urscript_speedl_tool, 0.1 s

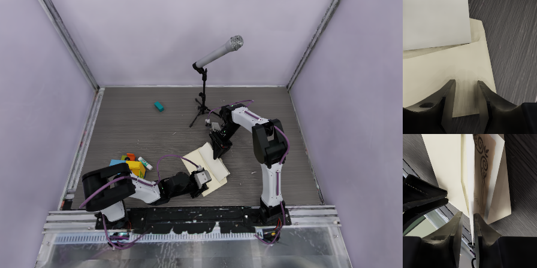R 89 898 414, -53 75 -39, 66 66 37, 15. L 40 926 286, 83 43 35, 38 0 -92, 30. Camera 951, 2 86 51, 100 -2 0

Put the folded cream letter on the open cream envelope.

speedl(in_tool([0.007, -0.027, 0.011, -0.91, 0.17, 0.11]), a=5) # right
rq_move(212) # right
speedl(in_tool([-0.001, 0.005, -0.002, 0.00, 0.00, 0.00]), a=5) # left
rq_move(172) # left
